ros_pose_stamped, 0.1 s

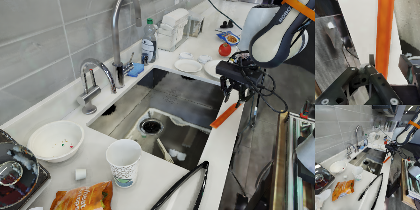R 301 -113 226, 0 0 -100, 97 -25 0, 44. Camera 272 604 695, 35 -71 -61, -88 -48 6
pose: {position: {x: 0.3006, y: -0.1125, z: 0.2261}, orientation: {x: 0.792, y: 0.611, z: 0.000, w: 0.000}}
gripper: {position: 0.0441}

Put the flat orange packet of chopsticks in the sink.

pose: {position: {x: 0.3007, y: -0.1124, z: 0.2162}, orientation: {x: 0.792, y: 0.610, z: -0.001, w: -0.001}}
gripper: {position: 0.0443}
